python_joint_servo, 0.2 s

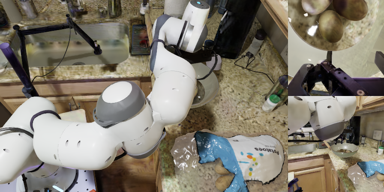R joints -34 70 85 -92 -64 99 -34, 601 281 123, -8 9 -99, -100 -1 8, 73. Camera 251 -358 863, 17 57 -80, 96 -29 0
arm.servo_j([-0.586, 1.229, 1.483, -1.608, -1.114, 1.721, -0.601])
arm.gripper.move(0.073)

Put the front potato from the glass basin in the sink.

arm.servo_j([-0.566, 1.201, 1.452, -1.587, -1.178, 1.722, -0.647])
arm.gripper.move(0.074)
